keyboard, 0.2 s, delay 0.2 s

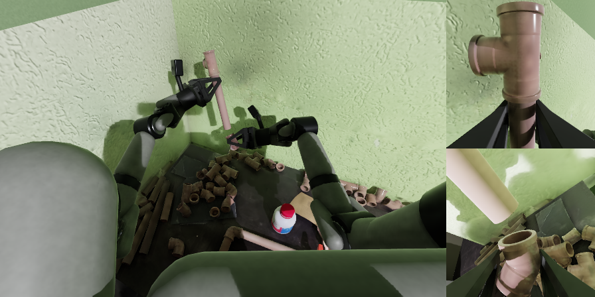R 27 483 513, -91 36 19, 40 68 62, 41. L -26 293 587, 79 -24 56, 48 -33 -81, 25. Base. Camera 694, -1 71 70, 100 1 0

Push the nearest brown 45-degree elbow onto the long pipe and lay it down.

R> a2 r9 w3 x41 L> x25
